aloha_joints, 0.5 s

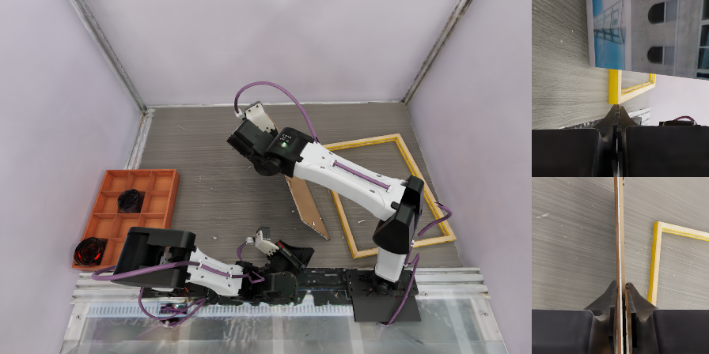R joints 58 107 109 -60 46 19, 316 -4 258, 80 -5 -60, 24 -89 40, 7. L joints -96 98 33 32 -54 -103, 81 -90 89, 76 -56 -32, 10 -39 91, 0. Camera -115 14 859, 50 2 -87, 0 -100 -2
[-1.674, 1.713, 0.571, 0.562, -0.950, -1.795, 0.00, 1.020, 1.872, 1.903, -1.042, 0.799, 0.330, 0.08]

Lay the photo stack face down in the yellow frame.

[-1.674, 1.713, 0.571, 0.562, -0.950, -1.795, 0.00, 1.018, 1.872, 1.914, -1.051, 0.796, 0.329, 0.00]
